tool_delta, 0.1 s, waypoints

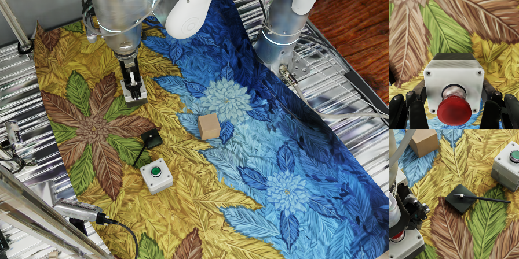R -165 921 612, -1 100 0, -30 0 95, 71. Camera 987, 3 89 45, 100 -4 0

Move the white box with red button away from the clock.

R495504515500499500460
